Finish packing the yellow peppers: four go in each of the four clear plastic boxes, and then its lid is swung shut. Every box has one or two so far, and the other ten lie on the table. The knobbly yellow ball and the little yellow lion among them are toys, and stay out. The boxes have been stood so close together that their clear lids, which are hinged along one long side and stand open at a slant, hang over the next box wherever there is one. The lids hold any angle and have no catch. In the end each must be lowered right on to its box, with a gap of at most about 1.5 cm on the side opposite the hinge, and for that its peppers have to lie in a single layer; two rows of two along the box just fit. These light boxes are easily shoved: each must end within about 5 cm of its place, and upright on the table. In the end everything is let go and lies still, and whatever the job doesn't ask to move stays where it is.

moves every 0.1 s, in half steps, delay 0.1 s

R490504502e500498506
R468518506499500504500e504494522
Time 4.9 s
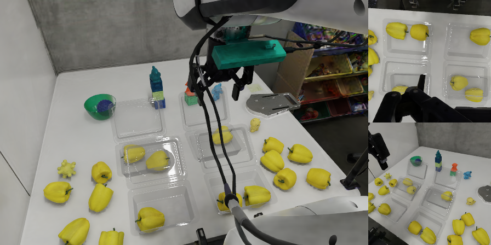C541 R519599380497600499405496470087e552516267

R430538511496498507500e506486546
R386564517493500513500e506478579
R346594516491502516500e497472612
R316620507485504516500e479472638
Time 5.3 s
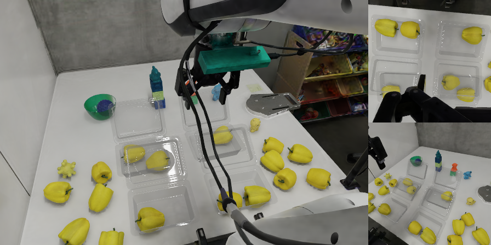C541 R505605380492600497406491468087e552514274

R299644491482508513500e455476655
R291664470481512509500e424486662
R293682448482514502500e395498656
R306696427484518496500e364512639
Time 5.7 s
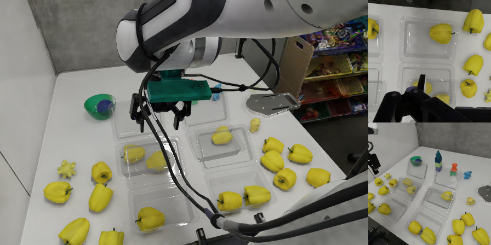C541 R474626375485598488406482471087e545512292

R328704412490520491500e340528614
R356706405497522486500e324542585
R384700401502522483500e320556554
R410690406511520483500e317566519
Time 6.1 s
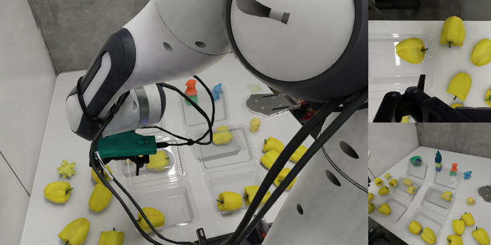C541 R450658356490598485403487481087e521516306

R431680415518520481500e321572487
R453660433523516481500e336576468
R474630457525514485500e365570460
R485596484521512489500e401560463
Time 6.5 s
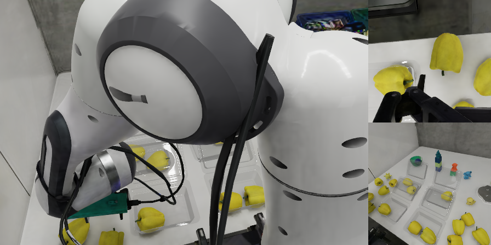C541 R444680342498600493401497485087e503523305

R490560502515510495500e435542473
R492530514510506498500e464524486
R491510519507506501500
R492500517504504501500
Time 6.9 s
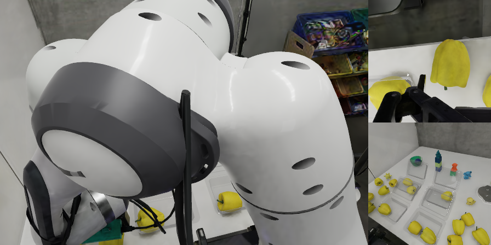C541 R443688341501600499401501487087e494529301

R493496513
R493498510
R495498506
R496500504
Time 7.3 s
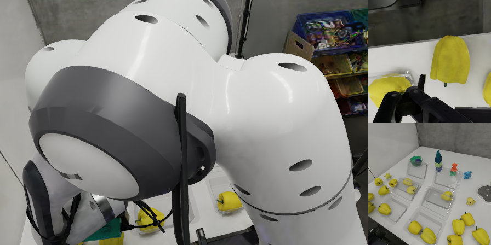C541 R443687342500600500401500488087e493529301

R497500503
hold
hold
hold
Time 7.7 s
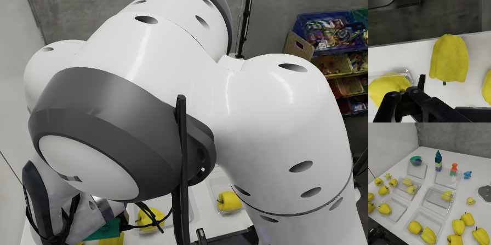C541 R443687343500600500401500489087e493530301

hold
R501524501500504500500
R503544500
R503572497500506500500
R503594497
R500586500
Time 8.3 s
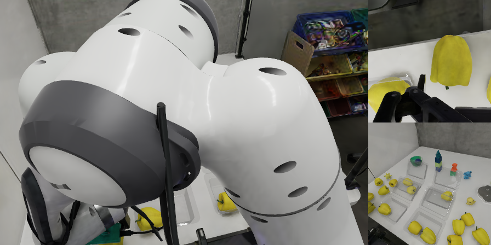C541 R443694342500600501400500493087e489534302

R499578504
R495566506
R492552503
R490542502
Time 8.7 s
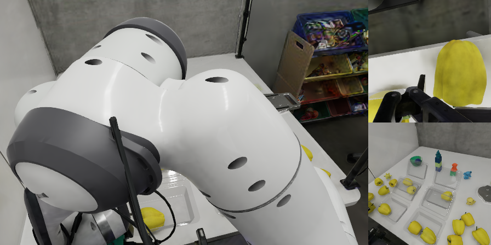C541 R444705342501600502400502494087e482541306

R492526500496496504500
R493514499496496504500
R493504499497496503460
R493498499497496503460
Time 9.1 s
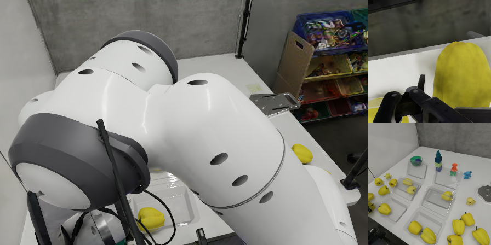C541 R444709343501600502400501494085e480545308

R493496496497496503460
R496496496497498503460
R500498497497498500468
R500500497497498500470
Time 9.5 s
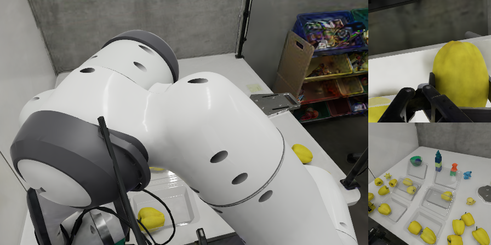C541 R443708343500600501400500493064e480545309

R500500497497498500470
R500500497497498500470
hold
hold
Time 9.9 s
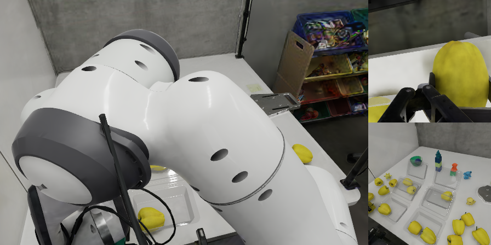C541 R443708343500600501400500493064e480545309

hold
hold
R500480497500496500490
R500460497500494500490
R503442500500478500490
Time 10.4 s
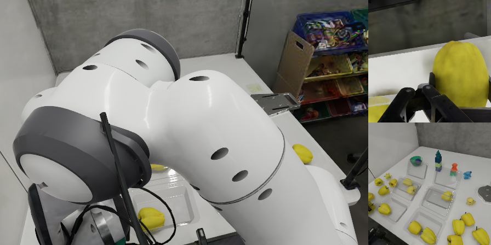C541 R443708343499600501400499491064e481544309

R507428501499464499490
R519420506500452497490
R527416509500448497490
R535418516500446497490
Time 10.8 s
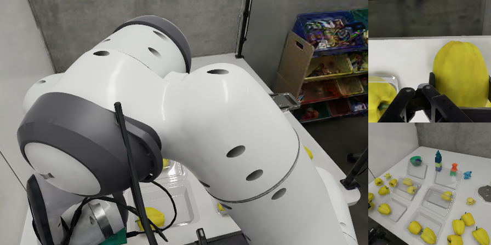C541 R441700345498600501404499471064e485539309

R539422517498444496490
R543430524498444496490
R546434529498444496490
R548442536500444497490
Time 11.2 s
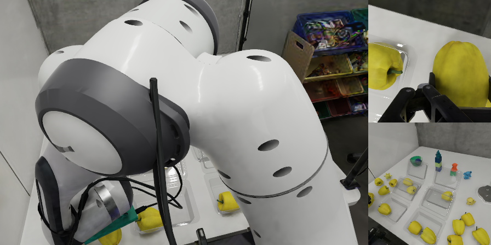C541 R444691349499600501417499445064e492532310

R550446538499444499490
R550452540499444499490
R550456540499444499490
R548462539499444499490
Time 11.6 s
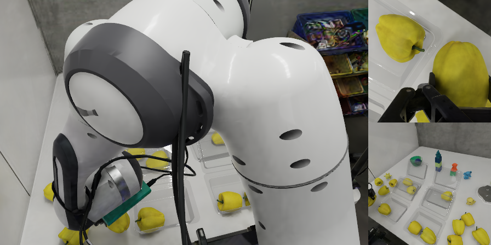C541 R449686357499600501436500424064e498528313

R547466538500444497490
R544472538500444497490
R544476538500444497490
R544480538499444499490
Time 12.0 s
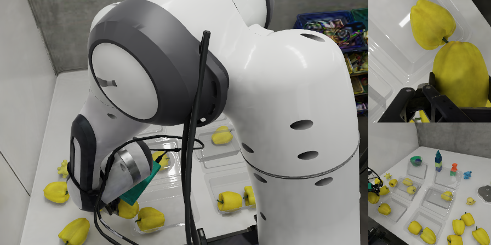C541 R454683364499600501460500408064e503526317

R544482541497444497490
R544486543497444497490
R540490545499444499490
R528490531499460499490
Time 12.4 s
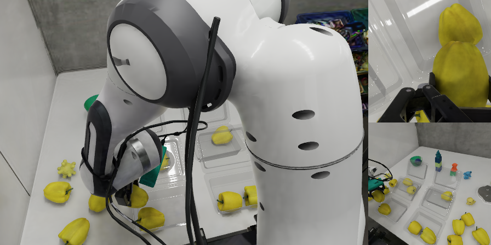C541 R460682372499600500488500401064e507526321

R522496526500464497490
R519498520500468497490
R516502521500468497490
R516504518500474497490
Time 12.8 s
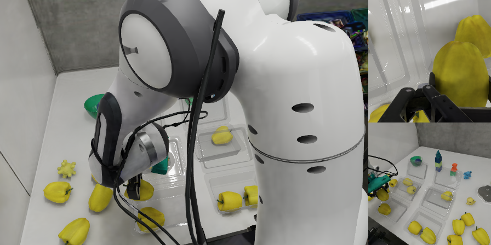C541 R463682376499600500505500400064e509526324

R515508516500478497490
R512514514500480497490
R510518512500480497490
R508520512500480497490
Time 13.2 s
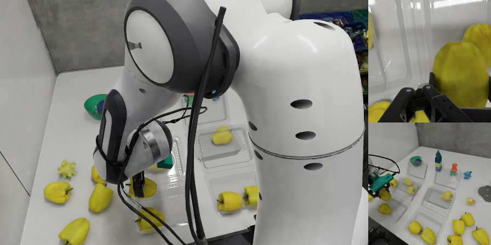C541 R465683378499600500515500401064e509527326

R506518514500482497490
R505514513501488499490
R503510508501492499490
R502506507
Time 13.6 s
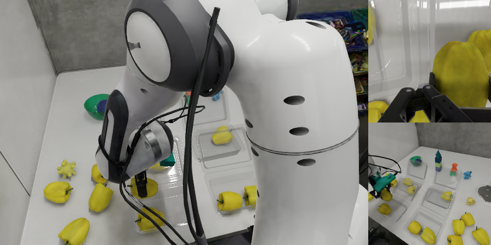C541 R466685379499600499522499402064e509528328

R500504506
R502502504
R502502504
R502502504
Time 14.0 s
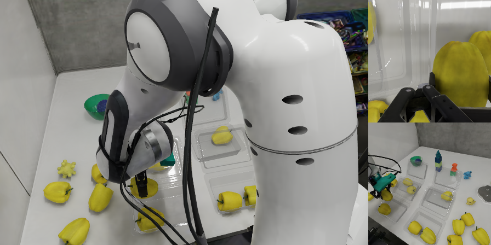C541 R465685379500600499524499403064e509528328

R502502504
hold
hold
hold
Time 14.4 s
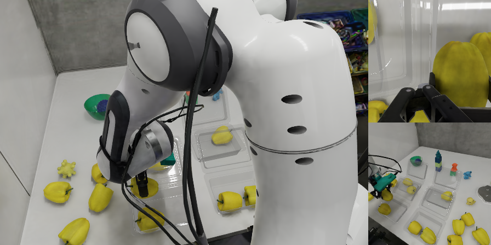C541 R466685380500600499525499403064e509528328

hold
R499518501
R497536500
R499558499500502500490
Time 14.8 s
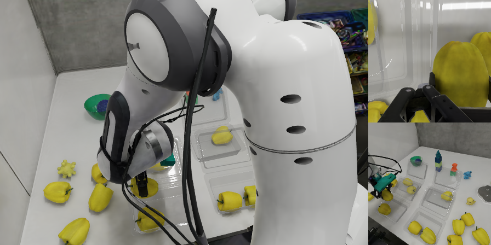C541 R466686380500600500524500403064e508530330

R497576500
R496572499
R493564499
R492550500
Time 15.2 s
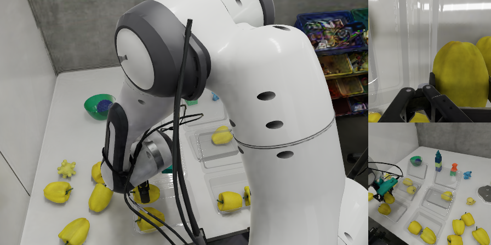C541 R466696380501600500524500403064e504535334

R492538500
R492522500
R493510499
R493502499499502501514
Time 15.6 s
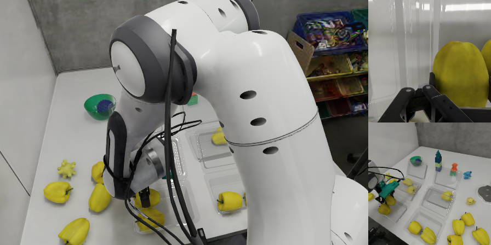C541 R466701380501600500524500403064e501539337

R494500497499502501512
R496498496499502501512
R496498496499502501506
R498500496
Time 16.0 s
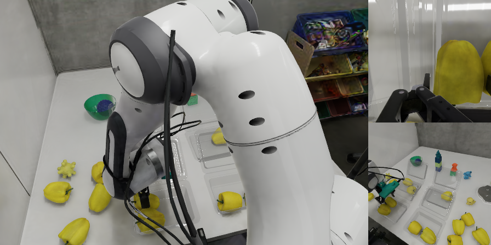C541 R466701380501600500523500403076e501539337

hold
hold
hold
hold
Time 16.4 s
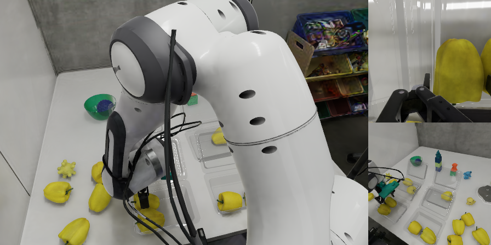C541 R465701380500600500522500402076e501539337

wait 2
R501474499
R501450499
R483434501500482500500
R469424498499466499500
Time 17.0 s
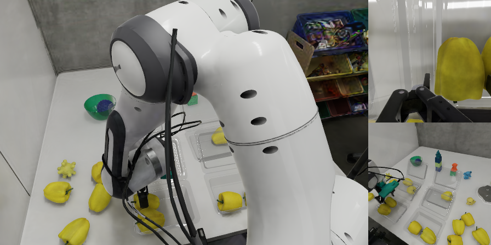C541 R464699381499600500523501403076e502538336

R450430498499454499500
R438440500500448497500
R429456503498444496506
R428468507500442494506
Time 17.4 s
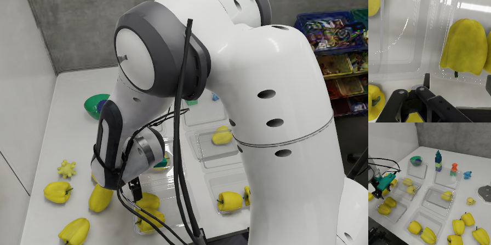C541 R455690381498600500545501411077e504534333

R425478510500442494508
R423484513500442494500
R421492515500442494505
R420498516500444494500
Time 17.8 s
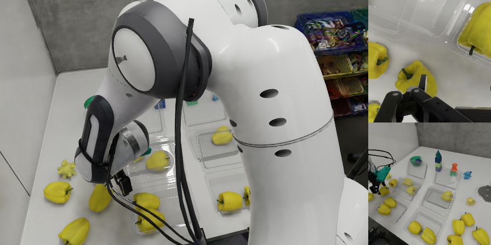C541 R443686381498600500568501427085e503535333

R443504515500458494500
R451506515500462494500
R458508516500466494500
R460506514500468494500
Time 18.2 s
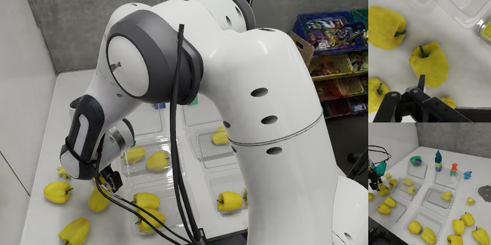C541 R433686382498600500582502442087e500538334

R465504514500472494500
R472506512501476496500
R478506512501478496500
R482506511500480494500
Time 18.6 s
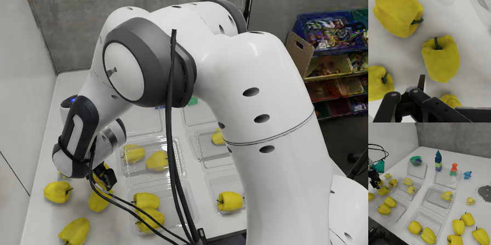C541 R428686383497600500588502452087e499540336

R483506509500482494500
R483506509500482494500
R483506509501484493500
R490506507501486493500
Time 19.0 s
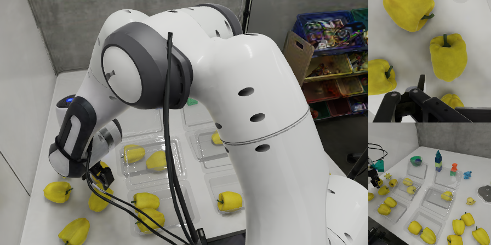C541 R425687384498600499591502459087e497542337

R496504507500490494500
R500504506501492496500
R503502506501494496500
R503500506501496496500
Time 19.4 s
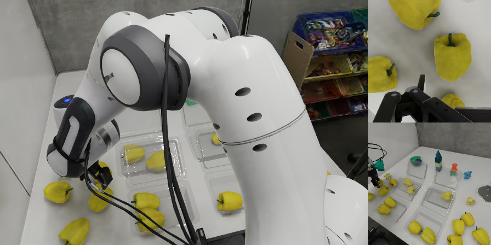C541 R424687384498600499592502461087e497543337

R503500506501496496500
R503500503
R503500503
hold
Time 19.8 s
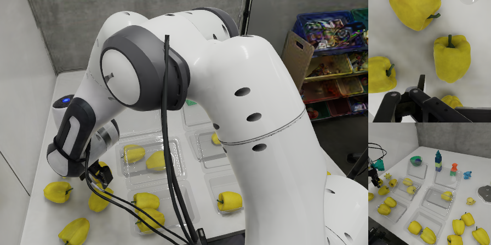C541 R424687385499600500593500463087e497543337

hold
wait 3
R500522503500498500500
R502544507500496500500
R503572508500494500500
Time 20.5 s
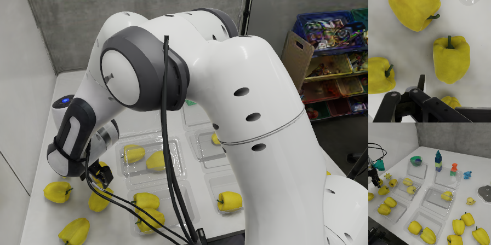C541 R425689385500600499593499463087e496545338

R500592511500494500500
R498584514503494503500
R494576516504496504500
R491566516504496504500
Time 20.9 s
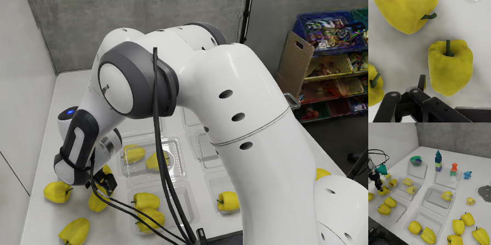C541 R426701385502600498594497465087e493552342

R489552515504496504500
R488542513504496504500
R489526512504496504500
R492514512504496504500
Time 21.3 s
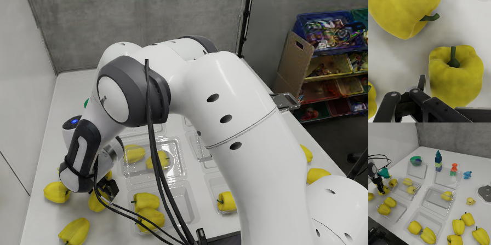C541 R426708385502600497594497465087e492557344

R492506512504496504460
R493502510504498504460
R495500509504498504460
R496502507504498504460
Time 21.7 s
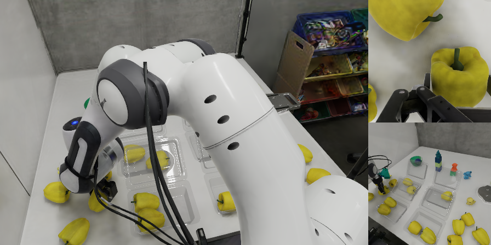C541 R425708385501600498594498465066e491558344

R497502506506498503468
R500504503504498501473
R500504500503498500473
R501504499501498501473
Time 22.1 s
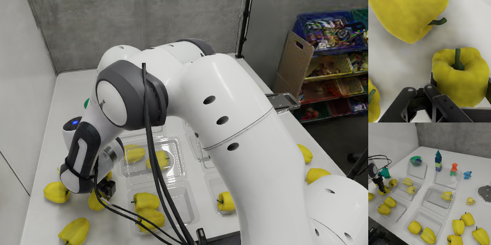C541 R425708387501600499594499466061e491558344

R501504499
R503504497
R503504497
R503504497
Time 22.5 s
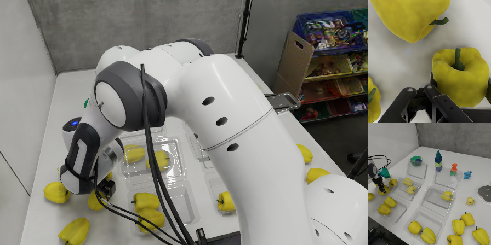C541 R425708387500600500594500467061e491558343

R506478497500504500490
R506454497500508500490
R521414495500524500490
R537374493499540499490
R570356489499552499490
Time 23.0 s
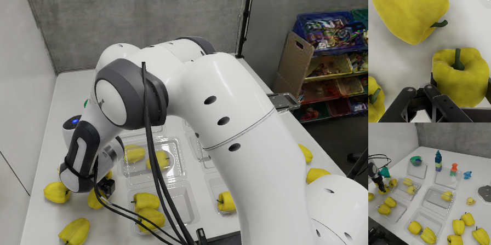C541 R425703388499600501592502460061e493553342

R603352483497556497490
R595388476494542495490
R601416470494538495490
R602438469494538495490
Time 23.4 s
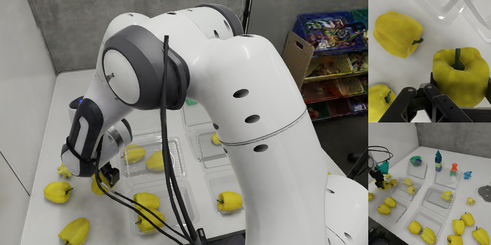C541 R435687389498600502581503442061e499541337

R608448472493540496490
R583456475494532497490
R583458478497532500490
R586462481497534500490
